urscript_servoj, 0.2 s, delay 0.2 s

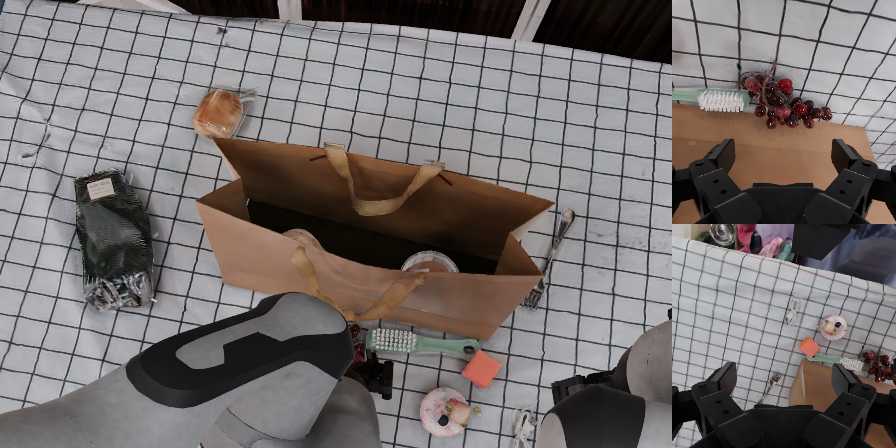R joints 1 -43 -5 -153 -4 110 120, 323 -281 327, 0 0 -100, -23 97 0, 85. L joints -90 -10 52 -158 79 149 18, 340 11 130, 49 11 -86, -16 99 4, 85. Camera 207 -17 1111, 30 5 -95, 17 -99 0
servoj([0.0094, -0.7428, -0.0919, -2.6656, -0.0702, 1.9215, 2.0889]) # right
rq_move(1) # right
servoj([-1.5679, -0.1713, 0.8998, -2.7595, 1.3754, 2.5966, 0.3134]) # left
rq_move(0) # left

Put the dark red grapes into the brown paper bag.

rq_move(0) # right
servoj([-1.5777, 0.0788, 0.8447, -2.6829, 1.6024, 2.6860, -0.0809]) # left
